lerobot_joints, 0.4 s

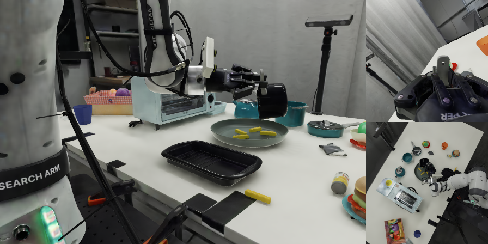R joints 2 26 19 -129 -111 93 11, 620 -24 197, 63 -77 -4, -63 -49 -60, 25. Camera -63 -396 279, 67 70 -26, 72 -70 -4
{"j1.pos": 1.9, "j2.pos": 25.9, "j3.pos": 19.2, "j4.pos": -129.3, "j5.pos": -110.6, "j6.pos": 93.3, "j7.pos": 10.7, "grip.pos": 29}

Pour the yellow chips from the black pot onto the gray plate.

{"j1.pos": -6.8, "j2.pos": 10.2, "j3.pos": 22.1, "j4.pos": -132.1, "j5.pos": -88.8, "j6.pos": 117.2, "j7.pos": 7.6, "grip.pos": 0}
